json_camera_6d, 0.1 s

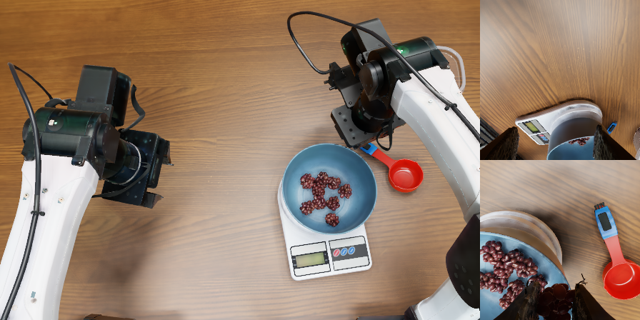R 197 -41 814, -1 30 95, 91 -39 13, 18. L -126 29 735, 30 22 93, 21 -96 17, 48. Camera 912, -1 -33 -95
{"right": {"position": [0.197, -0.041, 0.814], "rotation": [-0.415, -0.868, 0.271, 0.910, -0.393, 0.135], "gripper": 0.018}, "left": {"position": [-0.126, 0.029, 0.735], "rotation": [-0.931, -0.143, 0.335, 0.208, -0.964, 0.166], "gripper": 0.048}}

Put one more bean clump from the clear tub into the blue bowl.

{"right": {"position": [0.173, -0.010, 0.806], "rotation": [-0.531, -0.800, 0.279, 0.848, -0.503, 0.169], "gripper": 0.005}, "left": {"position": [-0.126, 0.029, 0.735], "rotation": [-0.931, -0.144, 0.334, 0.208, -0.964, 0.165], "gripper": 0.048}}
